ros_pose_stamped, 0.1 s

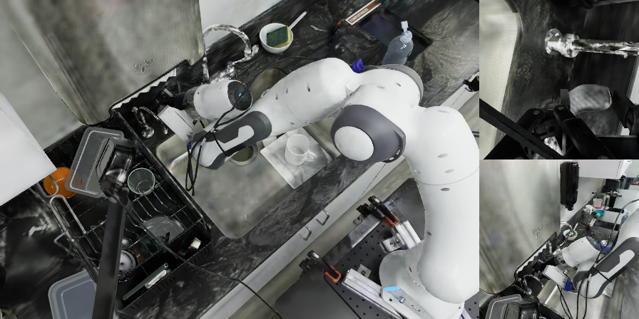R 791 209 246, 68 28 -68, 64 23 74, 46. Camera 146 469 1209, 34 -30 -89, -65 -76 1
pose: {position: {x: 0.7907, y: 0.2089, z: 0.2456}, orientation: {x: 0.521, y: 0.753, z: 0.338, w: 0.218}}
gripper: {position: 0.0459}

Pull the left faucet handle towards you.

pose: {position: {x: 0.7749, y: 0.1989, z: 0.2429}, orientation: {x: 0.429, y: 0.813, z: 0.309, w: 0.244}}
gripper: {position: 0.0384}
